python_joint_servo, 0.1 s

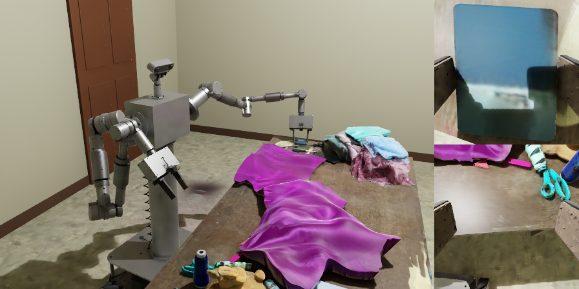R joints 115 -86 -44 -137 35 126 -1, 477 -449 203, 67 5 -74, 8 -100 1, 78. L joints 71 51 -111 -51 -68 96 89, 504 829 18, 15 -30 -94, -92 -39 -2, 78. Torso joints 114. Base. Camera 1256 -1458 846, -49 80 -34, 86 52 0
right.servo_j([2.005, -1.493, -0.774, -2.393, 0.612, 2.206, -0.016])
right.gripper.move(0.078)
left.servo_j([1.234, 0.887, -1.945, -0.889, -1.183, 1.683, 1.561])
left.gripper.move(0.078)
torso.move(0.114)
base.move(0.000, 0.000, 0.000)

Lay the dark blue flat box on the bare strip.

left.servo_j([1.189, 0.876, -1.919, -0.840, -1.179, 1.703, 1.574])
base.move(0.000, 0.000, -0.002)
